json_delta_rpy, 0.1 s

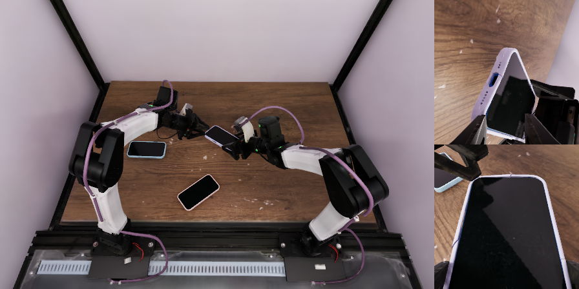R 345 -49 102, 44 75 -50, 77 -60 -22, 75. L 383 50 124, 13 -81 -57, 25 -53 81, 26. Camera -148 4 845, 54 0 -84, 1 -100 1

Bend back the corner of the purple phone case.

{"right": {"grip": 0.65}, "left": {"grip": 0.29}}
